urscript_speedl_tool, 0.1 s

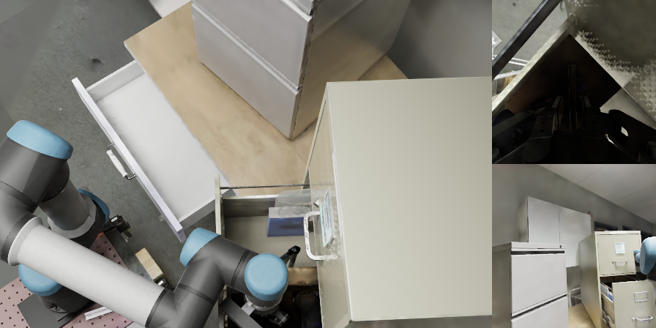R 29 1332 211, -3 100 -2, -74 0 67, 24. Camera 1645, 0 93 38, 100 0 0

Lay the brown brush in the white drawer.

speedl(in_tool([0.000, 0.000, 0.000, 0.00, 0.00, 0.00]), a=5)
rq_move(254)
